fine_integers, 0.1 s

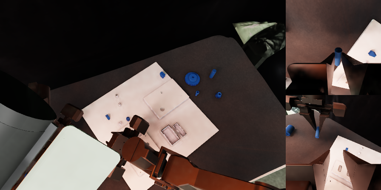R 322 35 136, 71 49 -51, 63 -76 15, 27. L 381 170 95, -8 -11 -99, 66 -75 3, 11. Camera 151 -6 778, 39 -14 -91, -36 -93 -1
32226,3524,13575,-23668,-9742,-14221,2745,38063,16958,9471,28593,10834,-1712,1084

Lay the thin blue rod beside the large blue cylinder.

32228,3526,13580,-23662,-9740,-14227,2817,37234,24994,5251,28247,11019,-3850,524
